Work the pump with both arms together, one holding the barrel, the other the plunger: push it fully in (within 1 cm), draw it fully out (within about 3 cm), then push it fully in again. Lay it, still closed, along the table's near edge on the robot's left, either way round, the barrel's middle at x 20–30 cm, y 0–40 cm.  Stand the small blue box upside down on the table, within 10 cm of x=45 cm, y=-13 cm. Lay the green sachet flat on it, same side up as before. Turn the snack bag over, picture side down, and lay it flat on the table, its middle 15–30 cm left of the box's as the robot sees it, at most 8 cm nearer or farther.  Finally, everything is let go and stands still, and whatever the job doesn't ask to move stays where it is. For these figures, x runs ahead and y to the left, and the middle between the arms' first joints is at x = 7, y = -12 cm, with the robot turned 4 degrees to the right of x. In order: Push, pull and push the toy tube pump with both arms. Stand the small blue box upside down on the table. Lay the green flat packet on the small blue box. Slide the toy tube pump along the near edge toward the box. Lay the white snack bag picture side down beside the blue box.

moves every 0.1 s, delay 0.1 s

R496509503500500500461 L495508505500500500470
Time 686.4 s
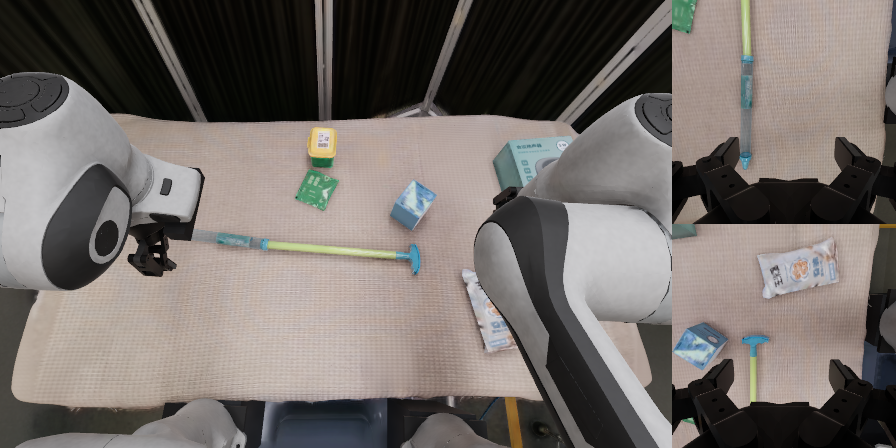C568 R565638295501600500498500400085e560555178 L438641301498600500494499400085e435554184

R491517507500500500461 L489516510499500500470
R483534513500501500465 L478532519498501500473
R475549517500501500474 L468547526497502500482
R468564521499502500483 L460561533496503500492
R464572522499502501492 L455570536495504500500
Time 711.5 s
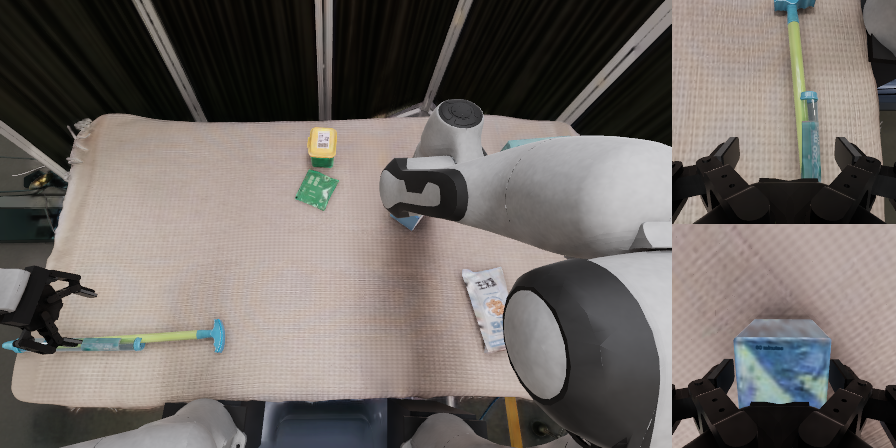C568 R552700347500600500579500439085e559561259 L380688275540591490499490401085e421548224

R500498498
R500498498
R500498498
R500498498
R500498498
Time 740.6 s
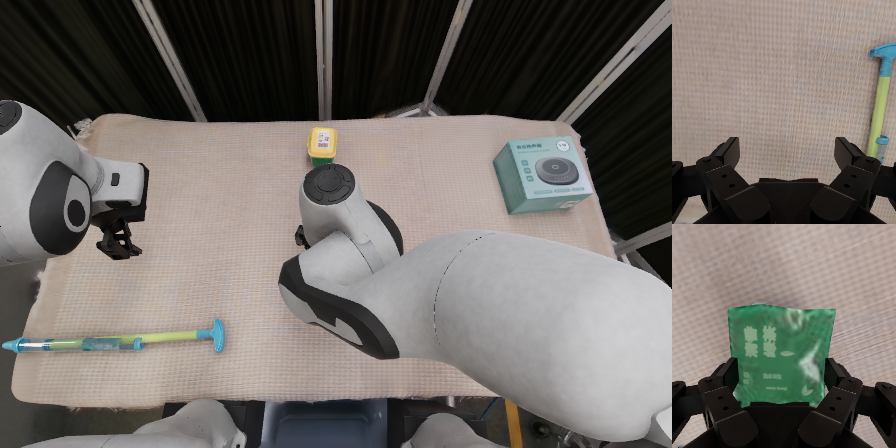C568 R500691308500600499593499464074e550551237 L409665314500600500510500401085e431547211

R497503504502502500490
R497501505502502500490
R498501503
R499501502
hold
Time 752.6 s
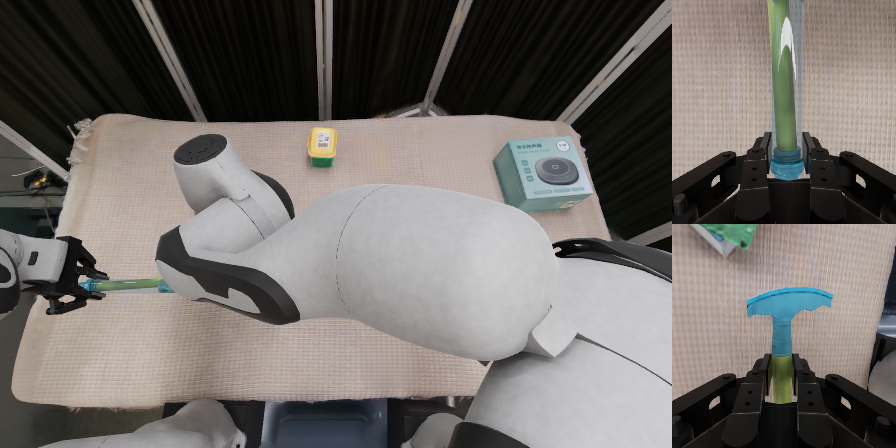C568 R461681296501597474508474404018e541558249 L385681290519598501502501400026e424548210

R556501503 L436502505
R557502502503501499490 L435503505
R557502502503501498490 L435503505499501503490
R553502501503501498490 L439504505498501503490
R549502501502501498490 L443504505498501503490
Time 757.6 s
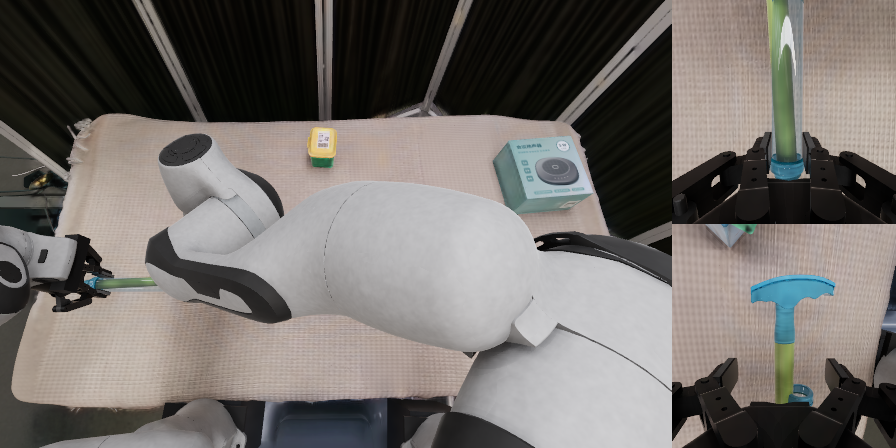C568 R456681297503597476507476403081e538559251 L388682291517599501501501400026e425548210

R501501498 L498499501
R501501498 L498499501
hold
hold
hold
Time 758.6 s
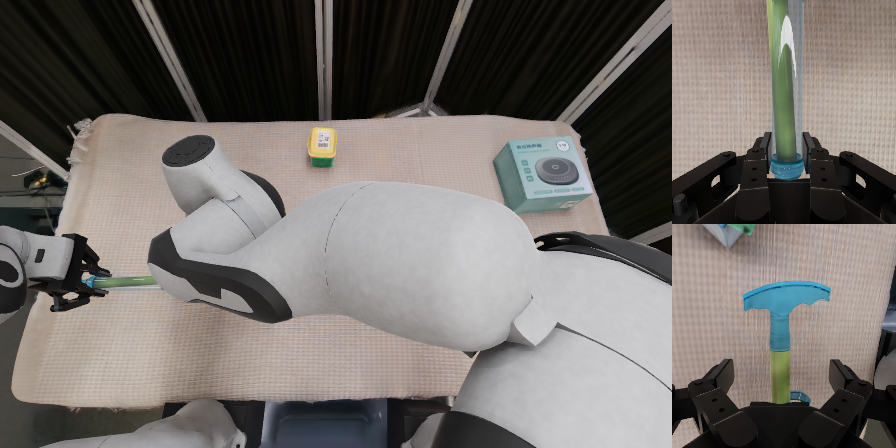C568 R456681297502597476506475403085e539559251 L387681291517599501502501400026e425548210

R508457538502480502500
R518463552502466504500 L490504502
R526473561502456504500 L479508504
R540488555501450504500 L459515502
R548498546500447503500 L442521499
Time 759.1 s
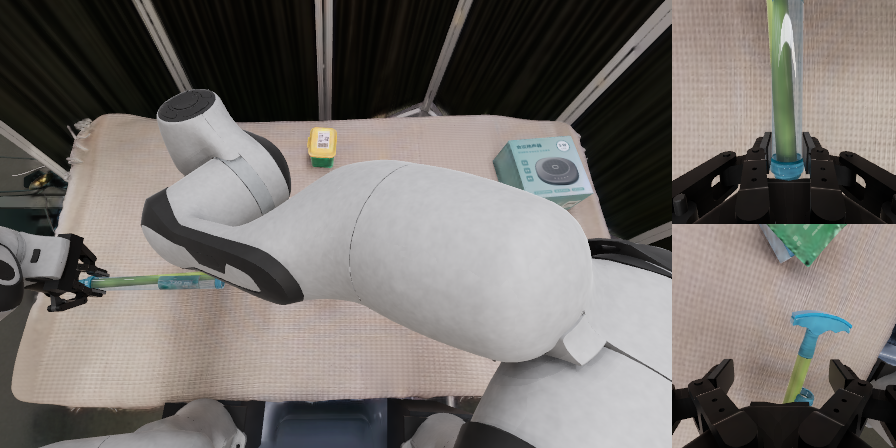C568 R461669310502598481539482410085e542557249 L385682291518598502502501400026e424548212

R556506534499446502500 L436529481
R562509524498445502500 L435535465498501502490
R569511514498444501500 L458540447498501503490
R575512507499444501500 L479542435498502503490
R581511500500444501500 L503539437499502503490
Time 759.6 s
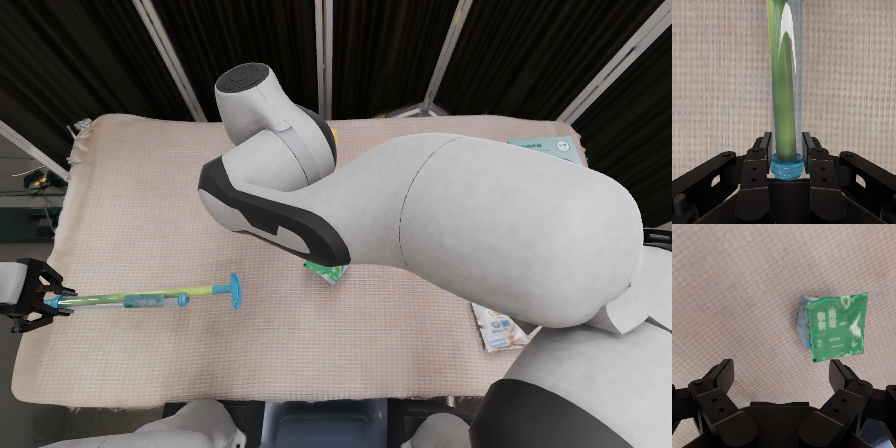C568 R484672323509598484591486461085e548556250 L364693278519598500503500400026e420548226

R585511494500444501500 L521535443
R590511488500444500500 L524530462
R592511484500445499500 L520526477502502502490
R593512479500446498500 L512524491502502502490
R594512477500448498500 L506526496501502502490
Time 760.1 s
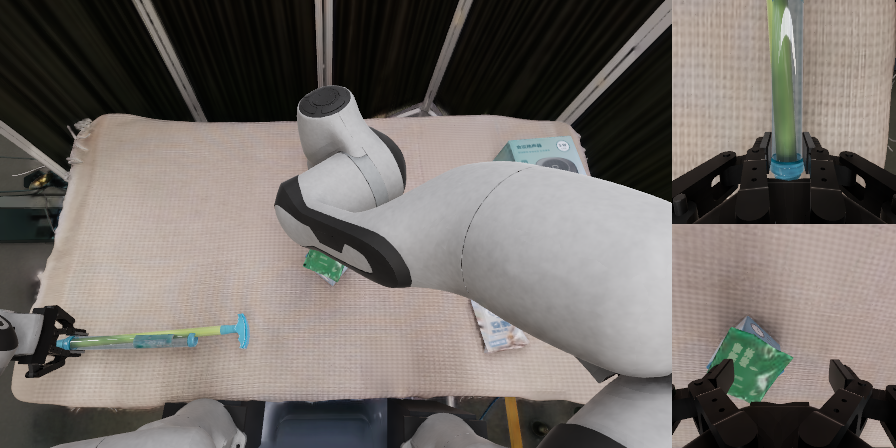C568 R512678322512599488597490522085e553552241 L370703264520598501503500400026e418549229

R594512474499450497500 L502521497500502503490
R593511472499452496500 L500516496498503503490
R592511469498454496500 L498509497497503503490
R589510468498455496500 L497504499499503503490
R588510465498457496500 L497502501500502503490
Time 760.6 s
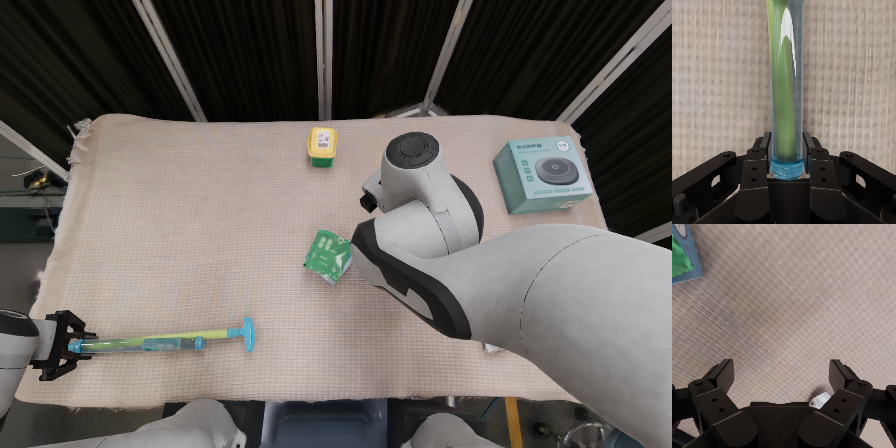C568 R546685314518598495568492573085e555548228 L371708263520598501503500400026e418551238

R586510464497459495500 L498502501500502503490
R584510461497462495500
R583510460496463495500 L501502499
R581509458496466496500 L502502498
R580509457496467496500 L503501498
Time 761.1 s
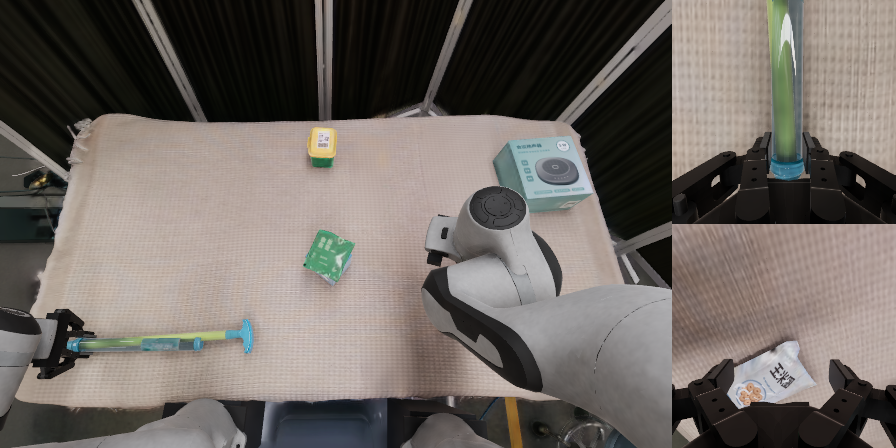C568 R581691299523597500521495598085e558547220 L370708263517599501501500400026e418551239

R578508456496470496500 L503501498
R577507454496472496500 L502500499
R567506458497477496500
R558504463497481497500
R543503472498486497500
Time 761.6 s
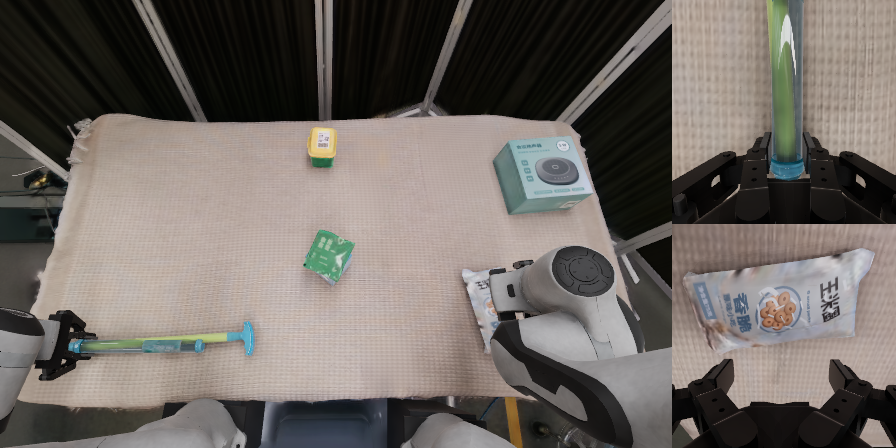C568 R606694285525597504492498600085e563547217 L371709263517599500501500400026e418551239

R533503479498489498500
R521503488498493499500
R513503493498495499500
R508503497498496499500
R507503499498497499500
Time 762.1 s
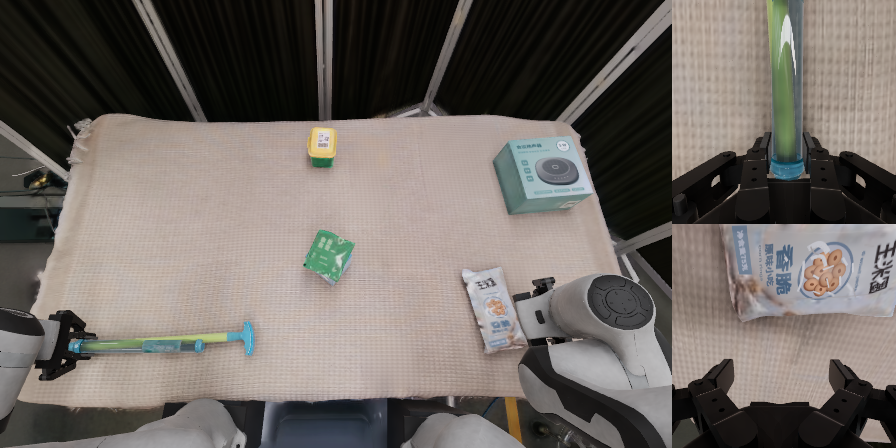C568 R615694278526596506482499598085e565547216 L371709263517599500501500400026e418551239

R507502499
R507502499
R507502499
R507501500
R506501501
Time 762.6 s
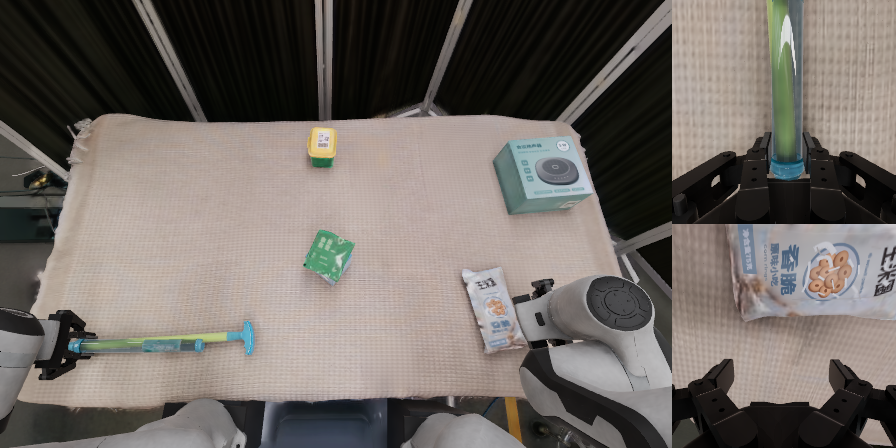C568 R615695278527596505481500598085e565547216 L371709263517599500501500400026e418551239

R504500502
R502500501
hold
hold
hold
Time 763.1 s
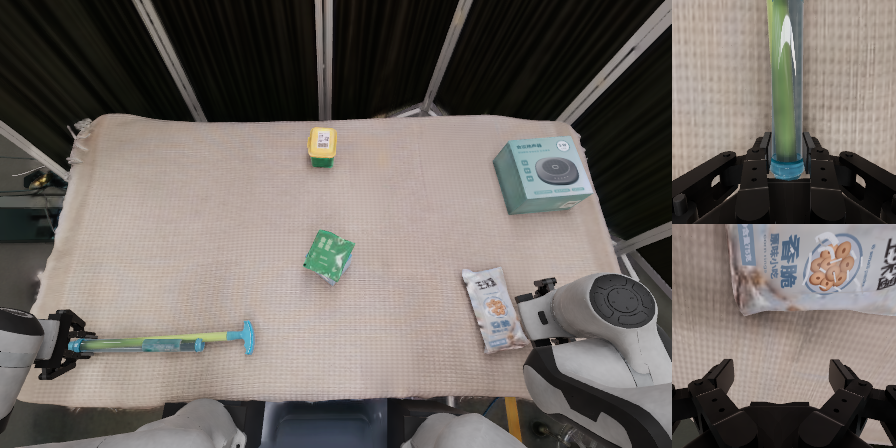C568 R616695278527596505480500598085e567547218 L371708263517599501501501400026e418551238

hold
R497510499500500500475 L500500499500500499540
R496521498500500500475 L500500500500500499540
R495531499500502501479 L500500500500500499540
R495537502501503502488 L500500500500500499540
R495538507501503503500 L500500500500500499540
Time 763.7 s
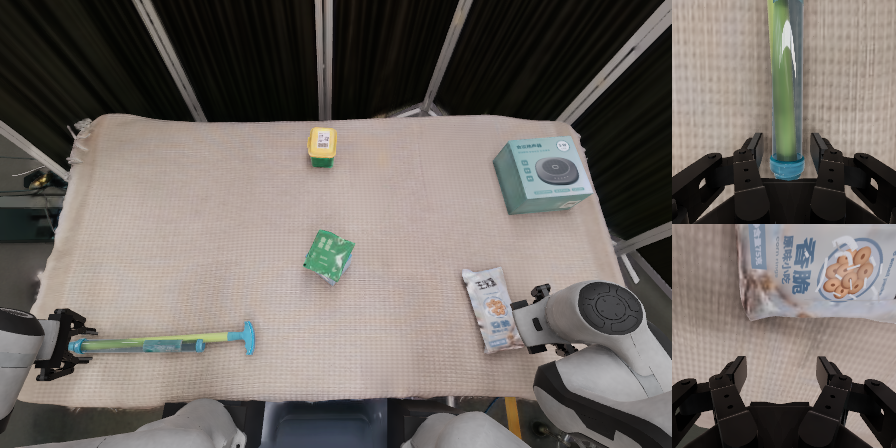C568 R616699276529596505478502598061e571548221 L371708263517599501501500400048e418551238

R496537509502503503500 L500500500500500499533
R490527509502504503500 L500500500500500499524
R483517507502505502500 L500500500500500499515
R470508500502516502500 L500487500500500500506
R461502493502526501500 L499474500
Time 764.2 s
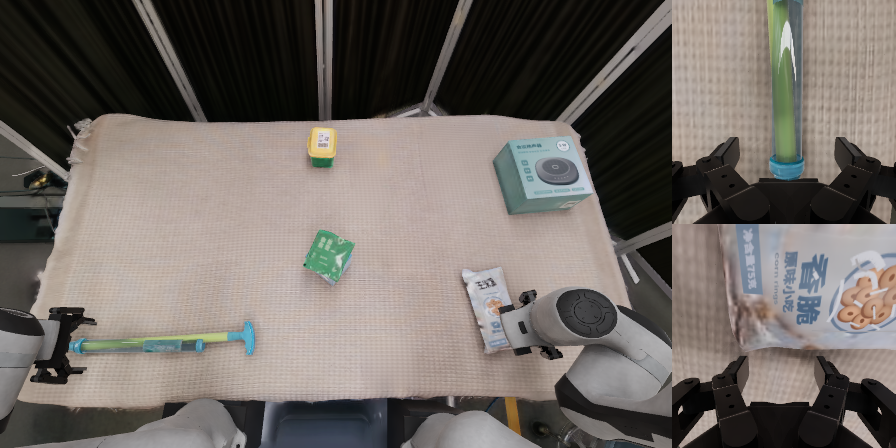C568 R614709275527596503481502598060e581551232 L371708263517598500501500400085e418551236

R452499488502536499500 L505452510
R446497484500541498500 L513434523503498499500
R442494485500543497500 L528424537505498499500
R439493487500544497500 L537420544505499500500
R439493491500544496500 L550427545504500501500
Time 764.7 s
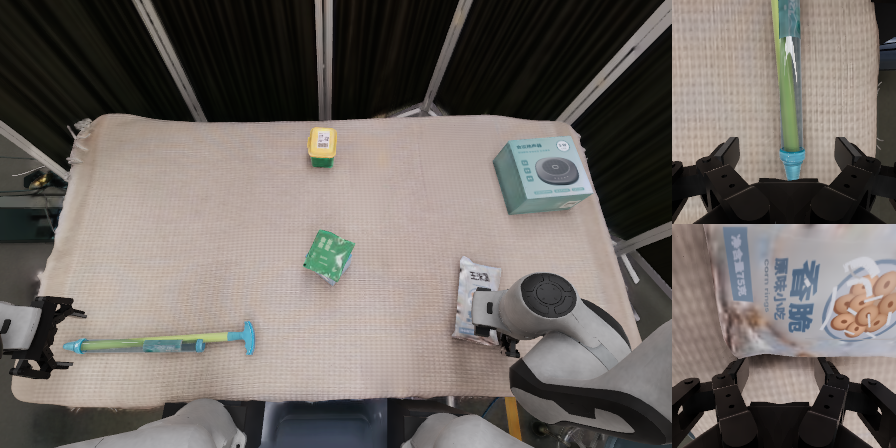C568 R598711273523597493524501597060e575550233 L374692267520598497498498400085e422548212

R440493495500544496500 L558436543502501501500
R444493502500545496500 L567450540500502501500
R448493508500545496500 L574461537
R451494515500545496500 L582472537499502500500
R454495522499545497500 L585479535499502500500
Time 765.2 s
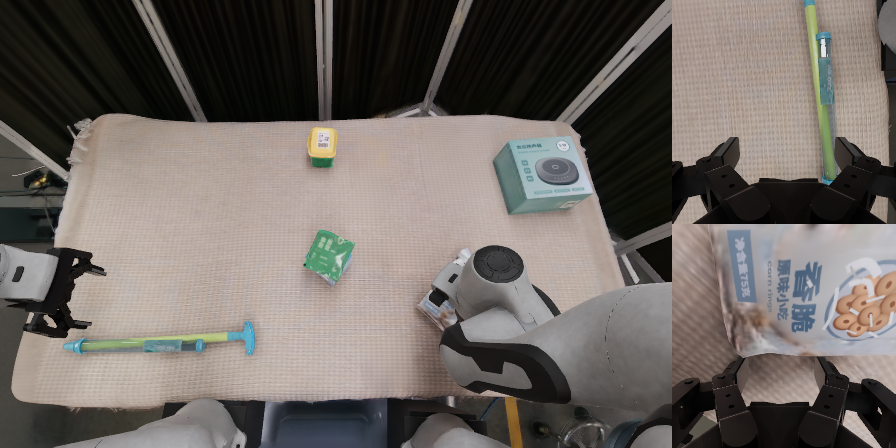C568 R576711274516597481571502570060e565549233 L395670284521598500494501400085e430552190

R457496531499545497500 L587486533499502500500
R458499536498545498500 L587490531499502500500
R460501540498545499500 L588495529498501500500
R462503543498546500500 L587499529499501500500
R468504542497543501500 L586504530499501500500
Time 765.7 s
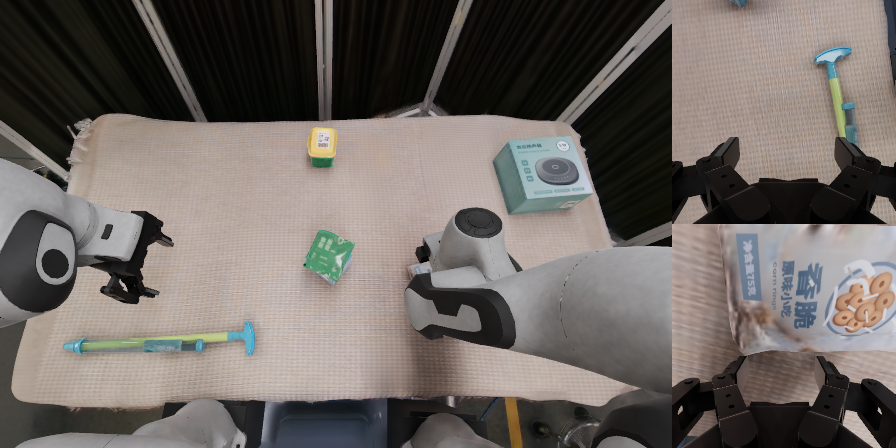C568 R563708286506597476597500524060e563551238 L428664296523597498488500401085e427552190

R473504541497540501500 L585508533499501500500
R479504533497532501500 L585513533499501501500
R482503526497526500500 L586516534499501501500
R485491512497517500500 L588520534
R487478501497511500500 L589523533499501501500
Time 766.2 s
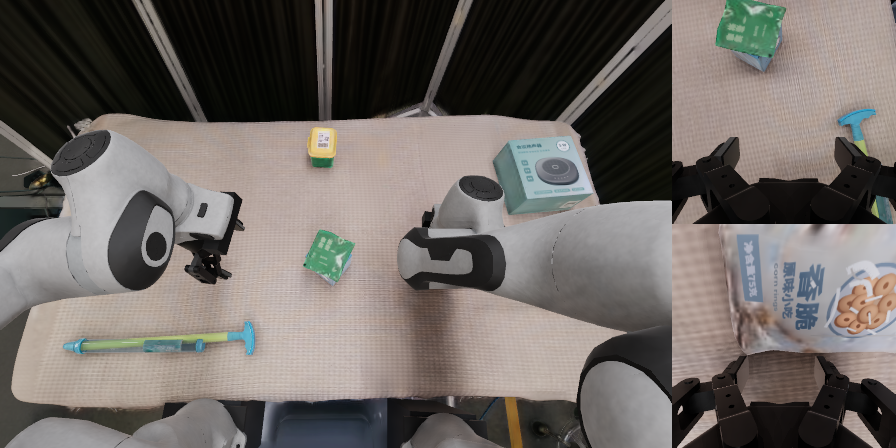C568 R557709299495597475599501484060e565553246 L460664304526597497483501401085e427549202

R498459494501508509500 L589527532
R509443491506507517500 L590530531499501501500
R536440493512506527500 L590534529
R559444493517505532500 L591537527499501501500
R575457495519506536500 L592541525
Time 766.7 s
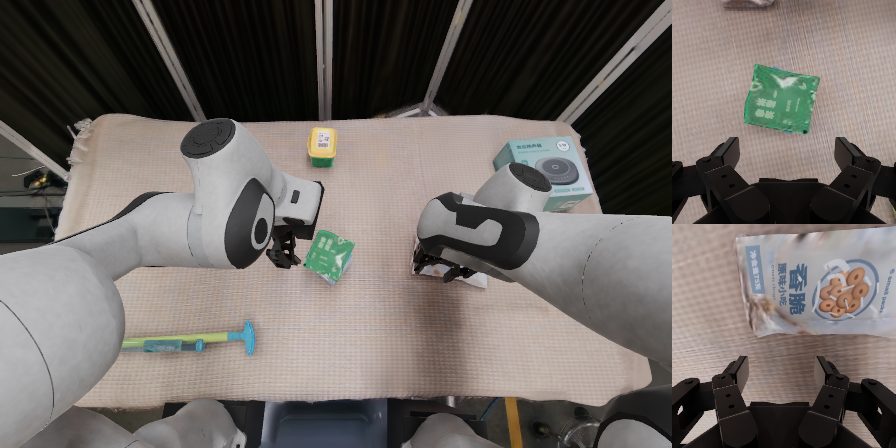C568 R560697301475595480595520475060e565550237 L491671312526596495479501402085e437547223

R579469499521506539500 L592544523499501500500
R576483507522507541500 L592548521
R572493518524507543500 L592551518499500500500
R553511525523506541500 L585552515
R536526529522505539500 L579551512500499500500
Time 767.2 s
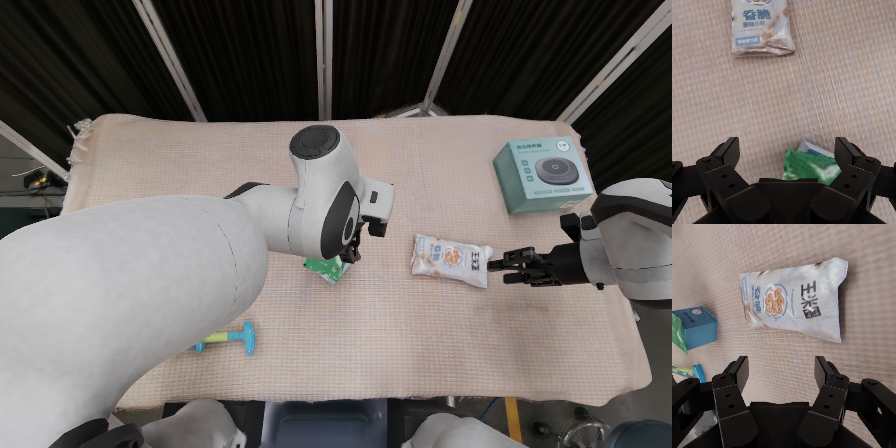C568 R591685300433574509571567479060e577552234 L521683317526596493475500403085e453552243

R507537528514502528500 L563544509
R486540526508500518500 L550537508
R480527522504499510500 L533525507
R481510519503498506500 L521516506
R488497516502499503500 L513510505
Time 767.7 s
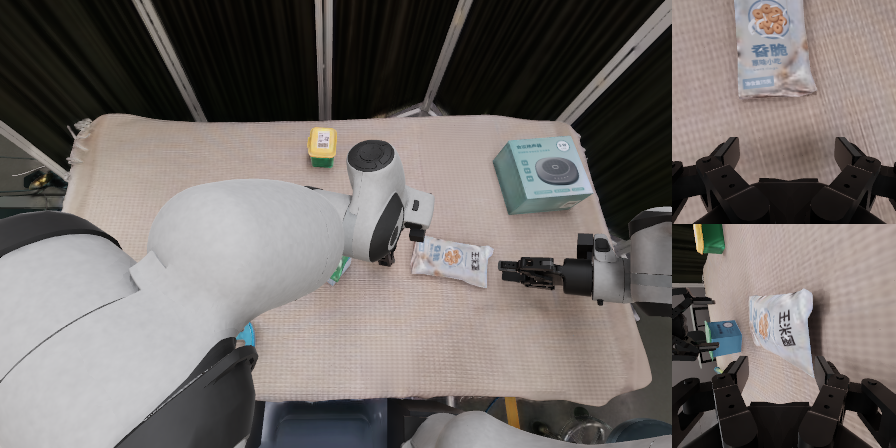C568 R596698304416551521549586487060e598565249 L538694319526596492474499403085e465560254

R493491513 L510507503
R495491511 L509507502
R493491509 L508508500
R493492507 L506507499
R494494504 L504505499
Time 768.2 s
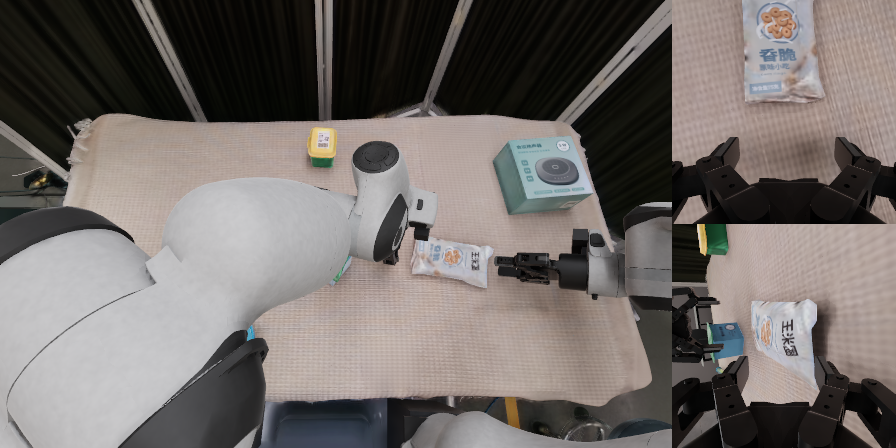C568 R595698307416549521548587489060e599566250 L541696320527596494476500403085e466562256

R496496502 L501502500
R498497500
L499498501
L498498501
L498498500
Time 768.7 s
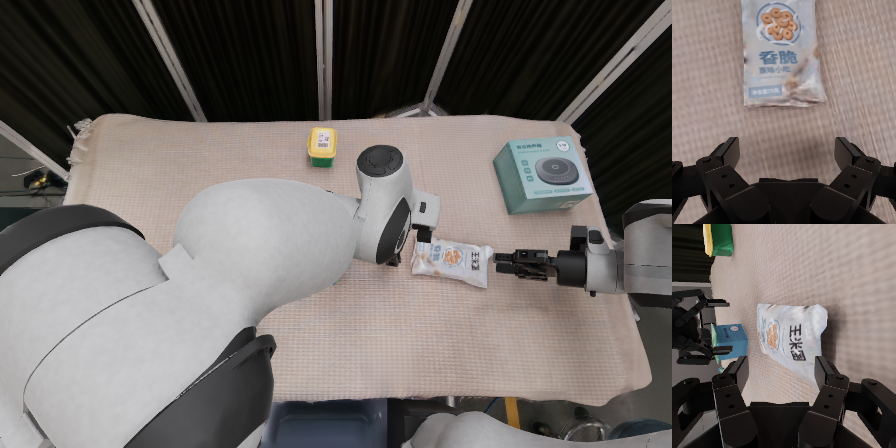C568 R594697308415548521547588490060e598566250 L542697320526596494476500403085e467563256

R499500498 L498499500
R499501498 L498499500
R499501498 L498499500
L498499500
L498499500
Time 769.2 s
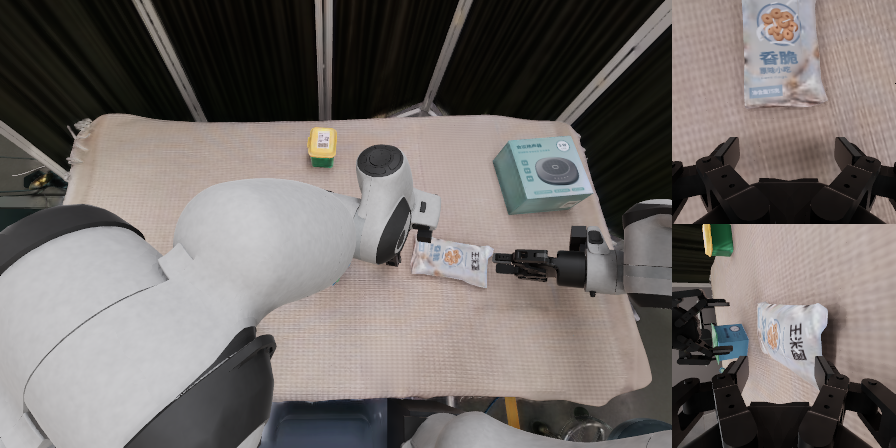C568 R594697308415548521547588489060e598566250 L542697320526596494476500403085e467563256

L498499500
L498499500
L498499499
L499499499
L499499498
L499499498
L499499498
R503507504500497500525 L504504497500500499475
R504513509500495500525 L508510496500499500475
R502515509500495500521 L514518495500497500478
R498518509500495500513 L518526494500495500487
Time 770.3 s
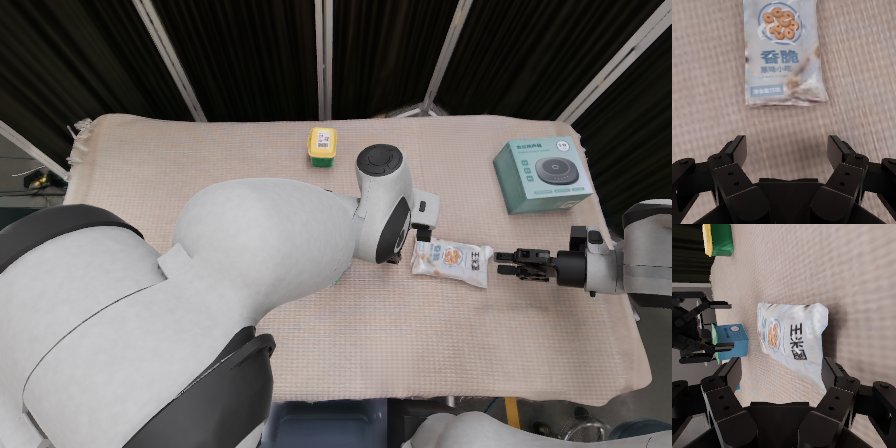C568 R594697308415548521547588489076e598566250 L542697320526596494476500403068e468563257

R496519507500495500500 L517532495500495499500
R497519506500496500500 L515534498500496499500
R500516505500496500500 L512533501500497499500
R502514505501497499500 L510530504
R503512505501497499500 L517522503
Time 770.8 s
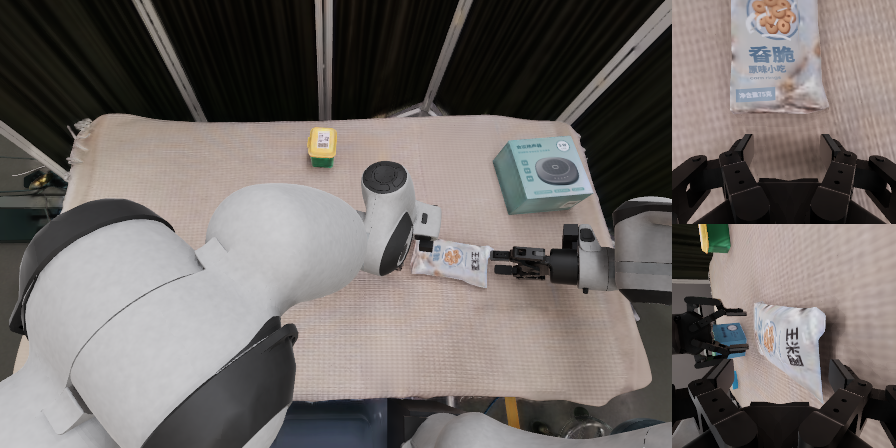C568 R592699309414548519547588489085e599568252 L544705317525597495479500402060e471566259

R503511505501497499500 L524515501
R503510505501497499500 L531510500500498498500
R502510505501497499500 L534507498
R502510504501497500500 L535507498
R501508502 L533508498
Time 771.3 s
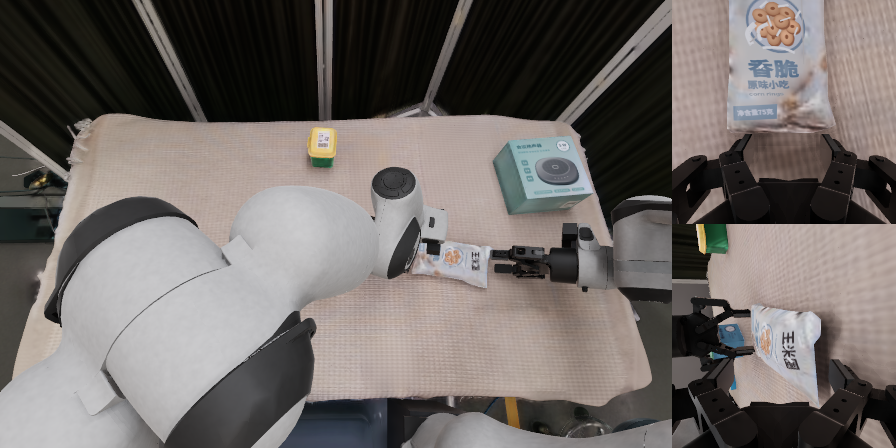C568 R592700310414548518547588489085e600569253 L549708317526596495480500402060e474569261

R501505500 L531508499
R501502499 L530509500
L523509501
R500498499 L518508502
R500498499 L514507502
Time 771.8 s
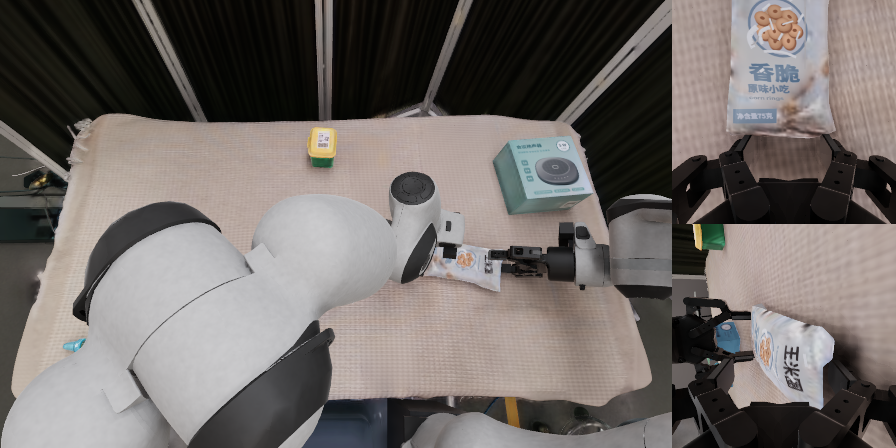C568 R593703310414548517547588491085e601571255 L557708315527596495480501402060e478572260

R500498499 L510507503
R500498499 L508507503
R500498499 L508507503
R500498499 L507506502
R500498499 L506505501
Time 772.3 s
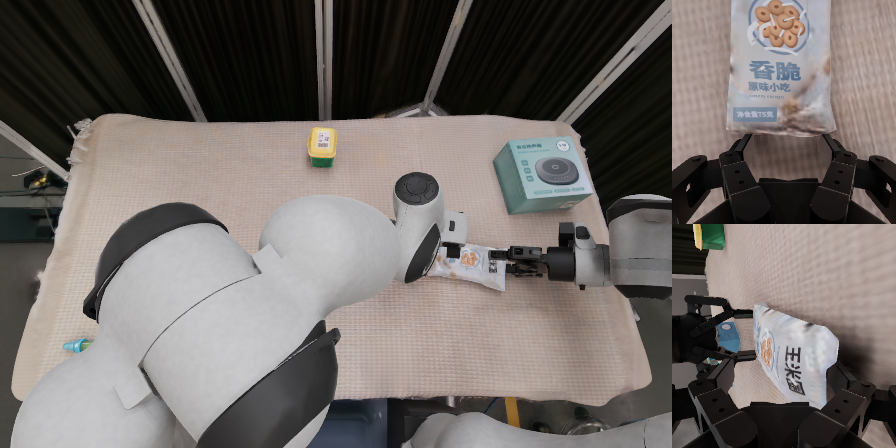C568 R593703310414548517548588491085e601571255 L559709316527596496481501402060e479573261

R500498499 L503503500
R500498499
R500498499
L498499499
L498498499
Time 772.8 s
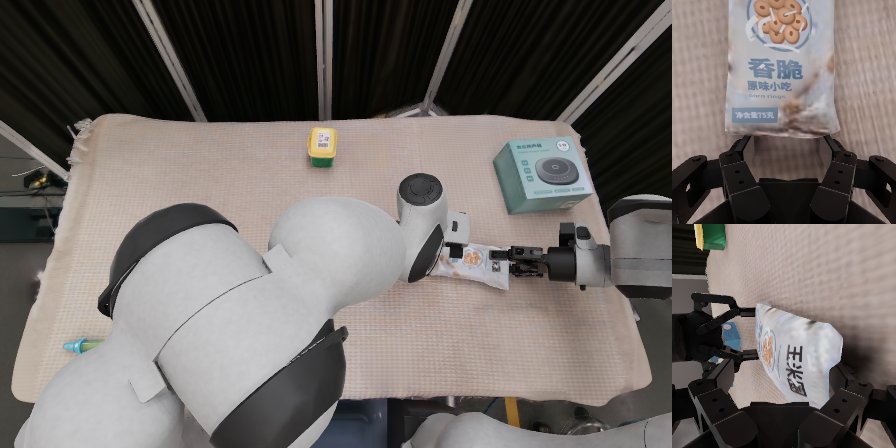C568 R593702310414548517547588491085e601571255 L560710316527596495481501402060e480574261

L498498499
L498498499
L498498499
L498498499
L498498499
L498498499
L498498499
L498498499
L498498499
L498498499
L499499499
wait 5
R504493500500500500460 L492497501
R508488499500500501460 L485495503
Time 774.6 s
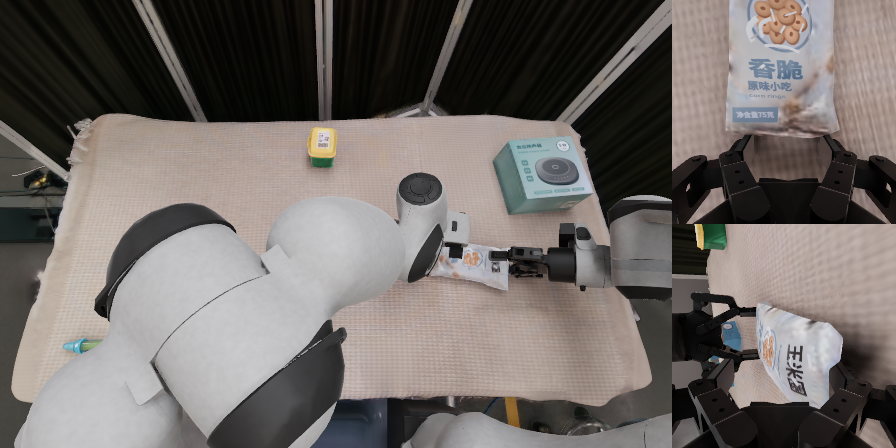C568 R593702310414548517547588491081e601570254 L559710316526596495481500402060e479573261

R512480498501500503460 L477484505
R515476498501500505460 L473473506
R516472499501500506460 L471460505
R517471500500500507460 L471450504
R516469501500500506460 L474444502500503499500
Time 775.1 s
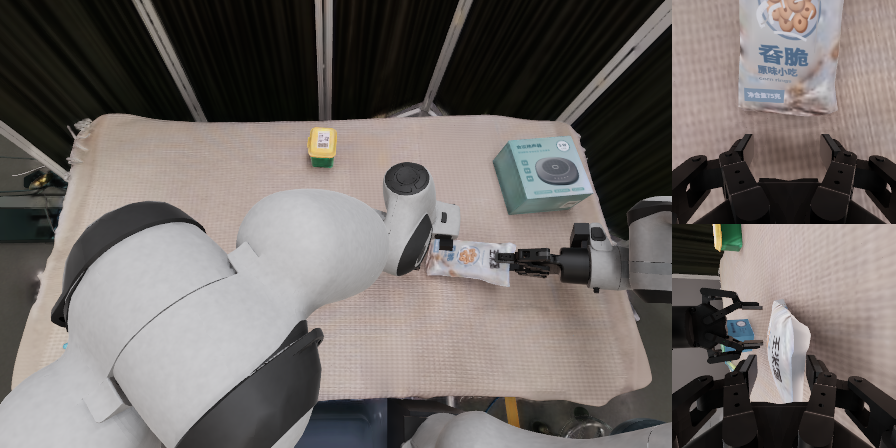C568 R596694308412543518543590493040e601568251 L552703318526596495483500401060e474568259

R514468502499500505464 L477442500500503499500
R511468503499500504473 L483450499500503499500
R509467503498499503482 L487460498501503500500
R506477503498499502489 L492478498
R505486503498500501489 L495491498
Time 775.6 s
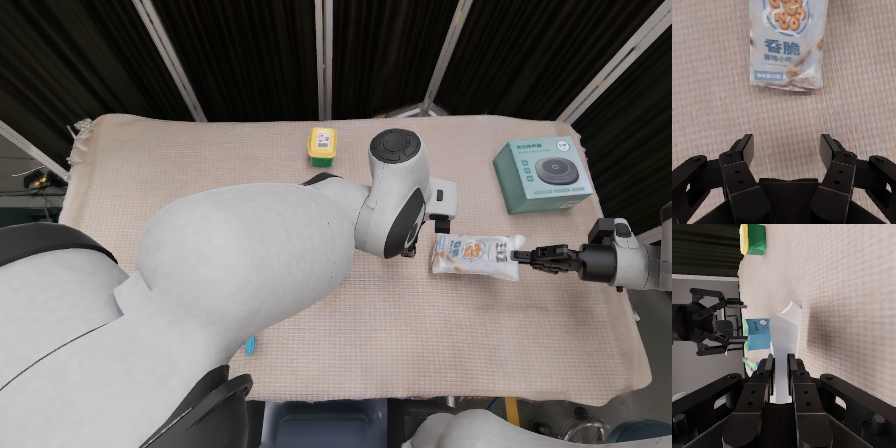C568 R599683308409538519537593495011e600566248 L546683319527596495482500402060e465559251

R504495503498500501489 L497501499
R503499502 L499504500
R503501502 L500504501
R503501502 L501503502
R503501502 L501502502
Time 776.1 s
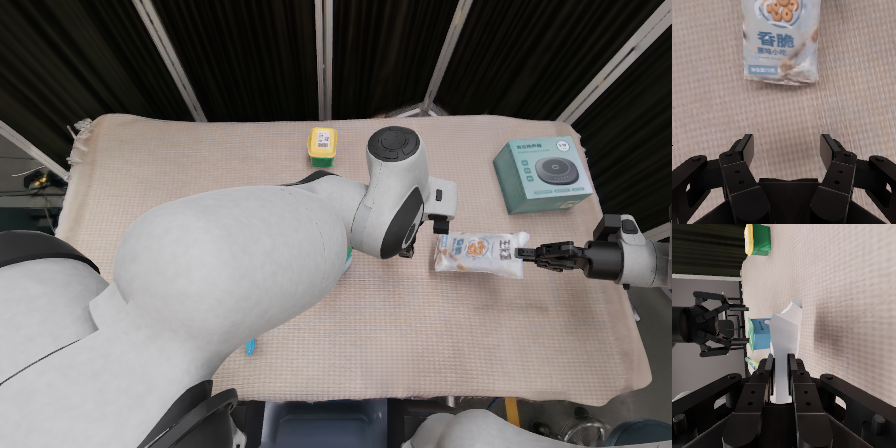C568 R599680308409537519537593494011e599564246 L545682318527596495481500402060e463557249

R503501502 L501502502
R503502503 L501502502
R503502503 L502502502
R501503502 L502502502
R500502501 L502502502
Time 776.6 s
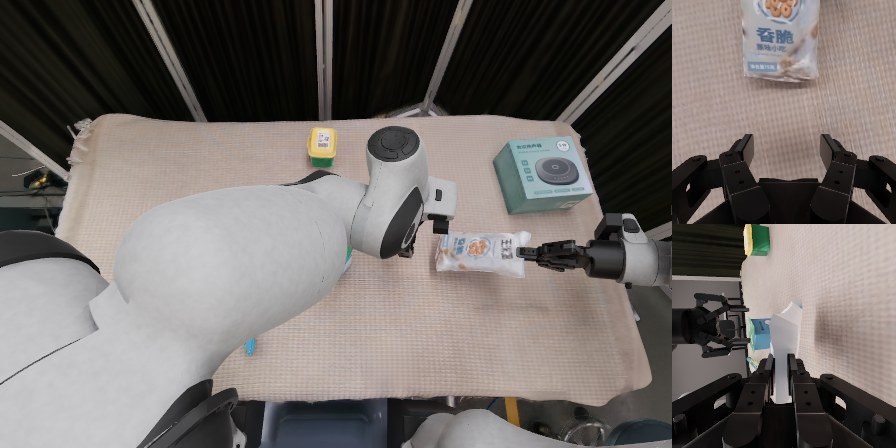C568 R600680309409537518537593493011e600565247 L545682318527596495481500402060e463557249

L502501502
L502500502
L502499502
L502499502
L502500502
L502500501
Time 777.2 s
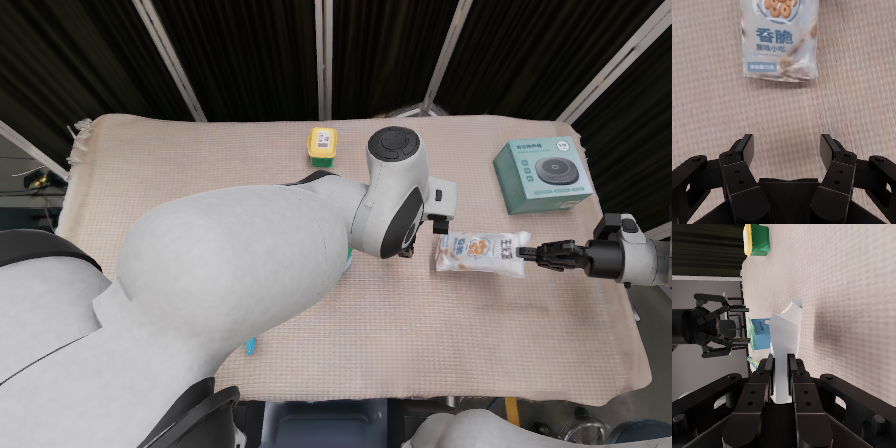C568 R600681309409537518536593493011e600566247 L545682318527596495481500402060e463557249

hold
hold
hold
hold
R501489499 L489498500500500500525
R503479499 L478497499500500500525
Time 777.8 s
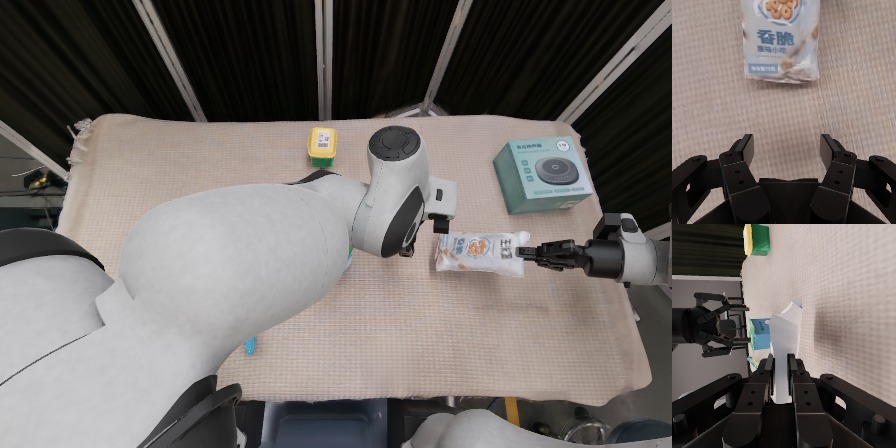C568 R600681309409537518536593493011e600565247 L545683319527596495481500402061e463557249

R506458498 L454494498500500501522
R509441498 L433491495500499502513
R510426497497501499490 L412485491500499503505
R510418496495501498490 L401481487500499504500
R490418497480502498490 L395478483500500505500
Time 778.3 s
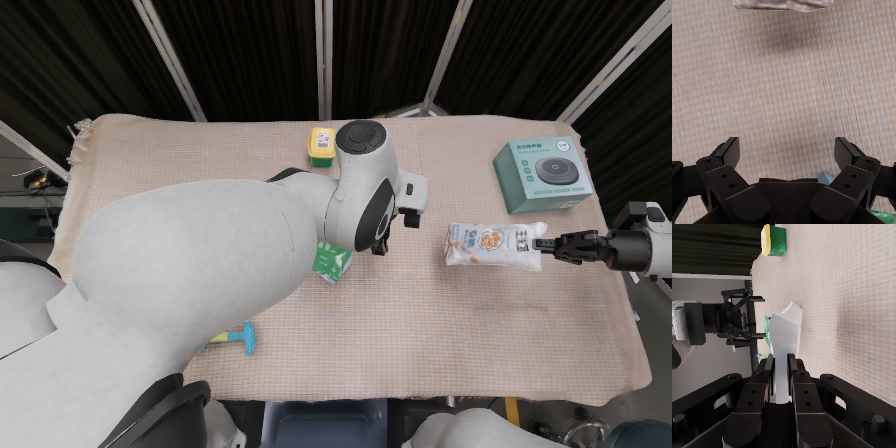C568 R602665309408535517535594493011e595560242 L529683322524597496481501402085e458555247

R470421498467503498490 L394478480500500506500
R442437501457504498490 L395478479501500506500
R422453504453504497490 L396480478501500506500
R407471505453505495490 L398481478501500506500
R401484502453506494490 L399482478501500506500
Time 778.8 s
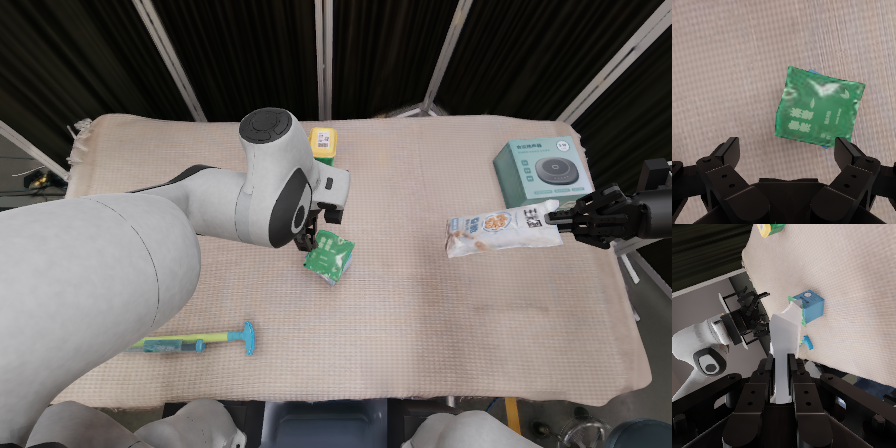C568 R589638310409541503535582454011e581552233 L491677322516599497481501402085e443548234

R401494500455507492490 L401483479501500506500
R403501501457509490490 L402483479501500506500
R405506504459511488490 L403484480501501506500
R406508506461511487490 L405484480501501506500
R406511506462512486490 L406485481501500505500
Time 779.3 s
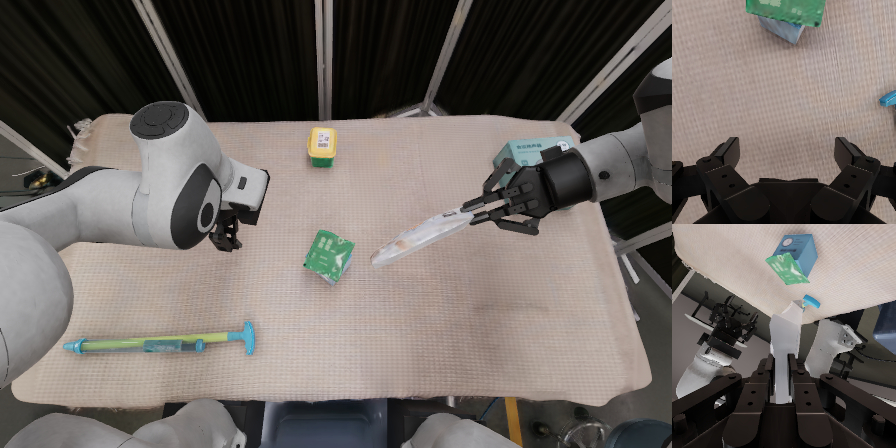C568 R552634311414546479540538417011e568548229 L454672320507600499481500402085e433547221

R407514507463512485490 L407485481501500505500
R408517507463512484490 L413487482500500504500
R409519508464512483490 L418488483500500503500
R409523510464512483490 L437490484
R410526513465512483490 L452491487
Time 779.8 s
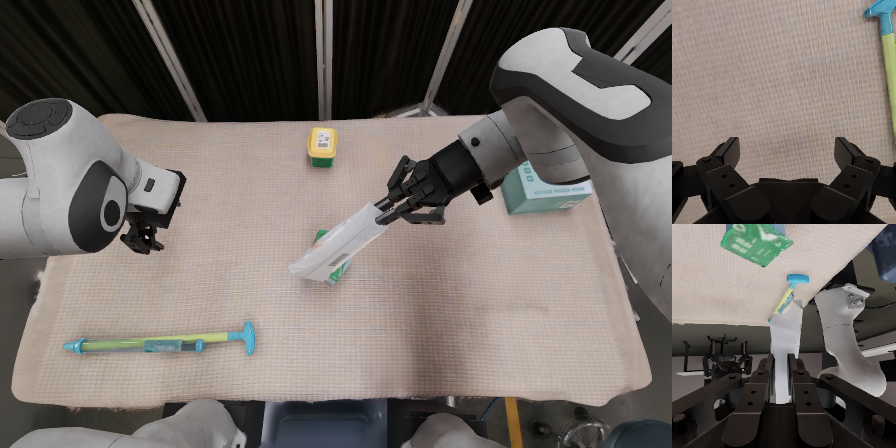C568 R517638311422551464534486407011e561549231 L419667317501600501481501402085e429547213

R410529517465511482490 L474493491
R410531520465511481490 L489495493
R411536521465511480490 L498497494
R412541521466511478490 L501498493
R416549521466510476490 L501498493
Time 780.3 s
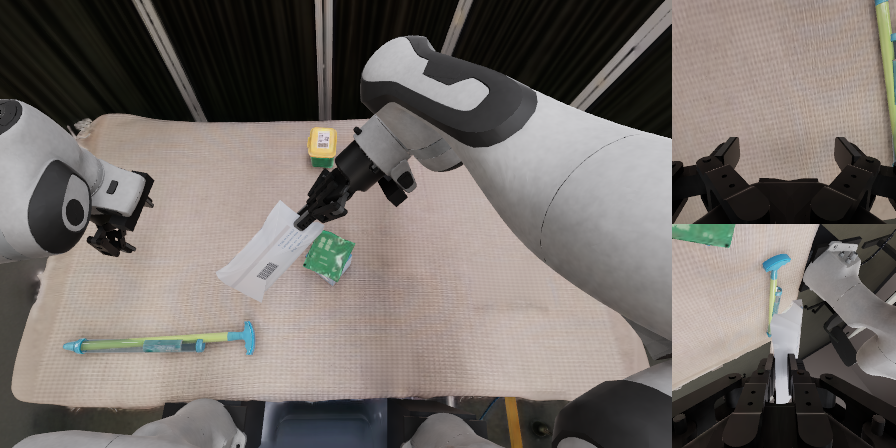C568 R484647312431552450514442420011e558554246 L409666316501600501481501402085e428547212

R417555521466510475490 L501498494
R425565521467510474490 L501497496
R432573521469510473490 L501498497
R452573520475508477490 L501499498
R469570518481507482490
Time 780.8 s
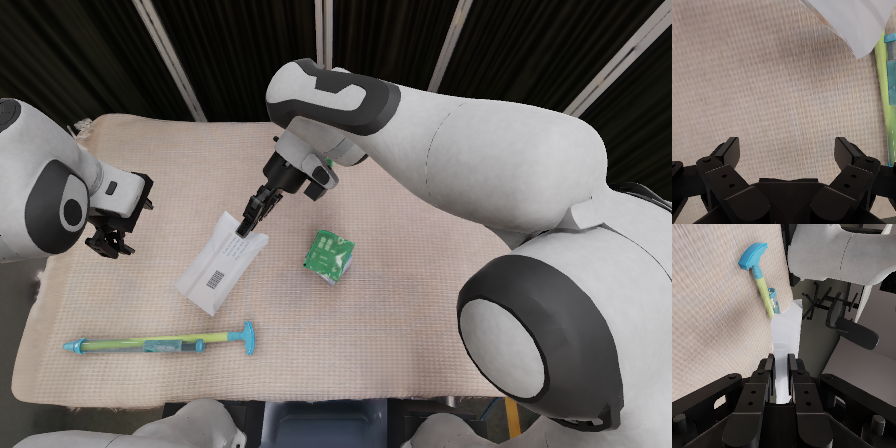C568 R457665314442550435483415450011e550570269 L409665315501600500481500402085e428547211

R484560517489505489490 L500501498
R492550515494504493490 L500502498
R496542513498503496490 L500502498
R496538510500502497490 L501502499
R494528508501502498490
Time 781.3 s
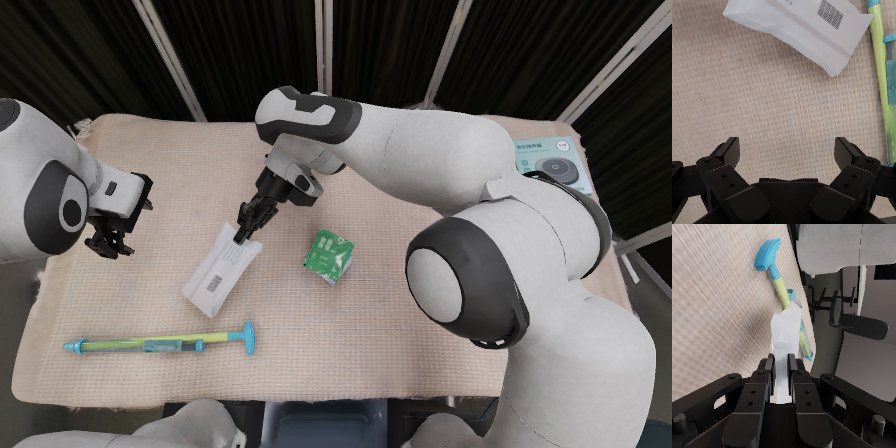C568 R452684316445547431472412463011e545585280 L409665314501600500481500402085e428547210

R494520506
R494514505
R495511505
R495510504
R496510504
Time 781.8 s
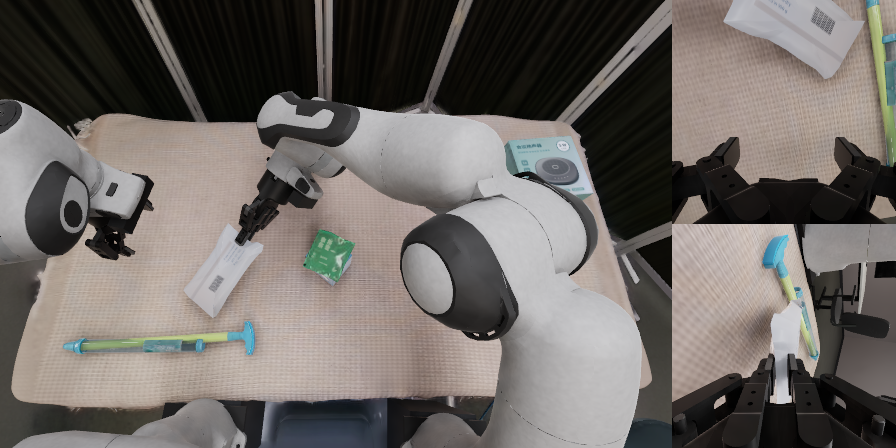C568 R452688317445547431471412463011e544588282 L409665314501600499481500402085e428547210

R496509502
R497507501
R498504501
hold
hold
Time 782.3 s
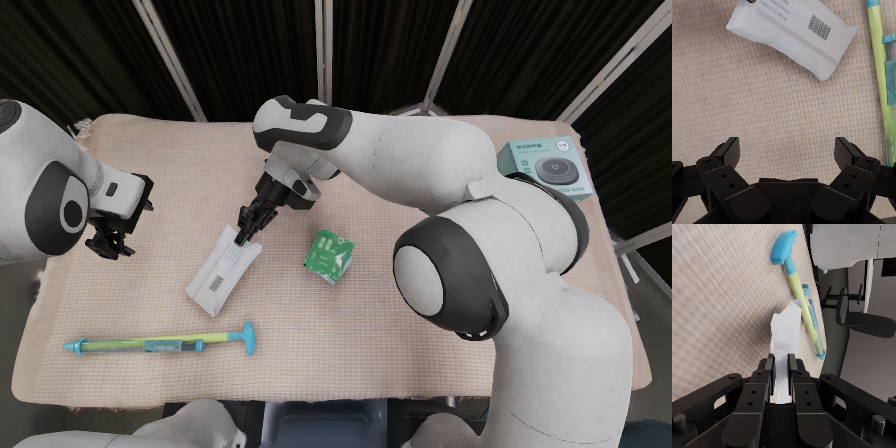C568 R451691318446549432470413462011e543589282 L409665314501600500481500402085e428547210

R500498501
R500498500
R500498499
R500498499
R500498499
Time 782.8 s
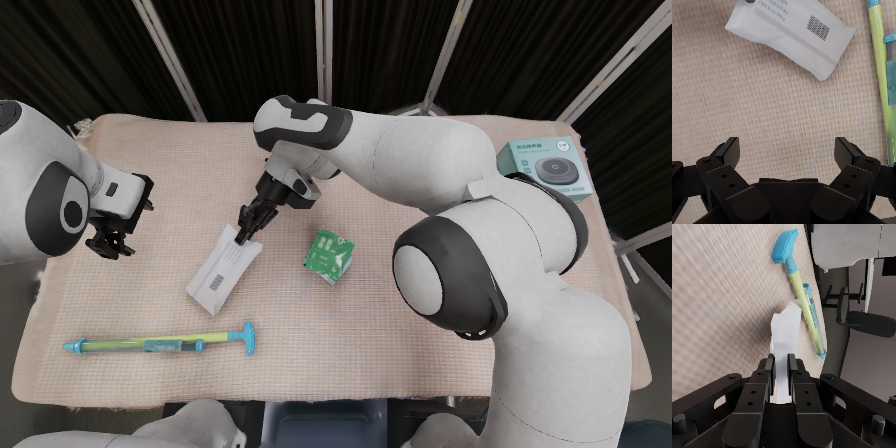C568 R451691318445549432469413462011e543589282 L409665314501600500481500402085e428547210

R500498499
R500498499
hold
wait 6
R501502499500500500540
R501505499500500500540
